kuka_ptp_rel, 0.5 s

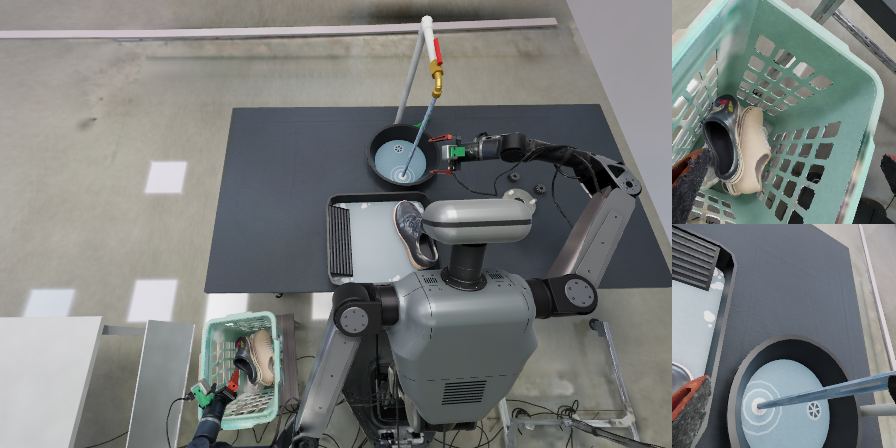R joints 43 133 -62 -5 -35 -30, 481 -70 320, 30 77 -56, 88 1 48, 90. L joints -76 18 -106 -10 89 52, -166 645 73, 68 1 -74, 43 -82 39, 91. Camera -67 288 1166, 36 -2 -93, -6 -100 0

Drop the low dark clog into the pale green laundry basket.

R: GRIP(91.2)
L: PTP_REL {A1 0.20, A2 0.04, A3 0.05, A4 -0.18, A5 -0.02, A6 -0.07}
L: GRIP(91.0)
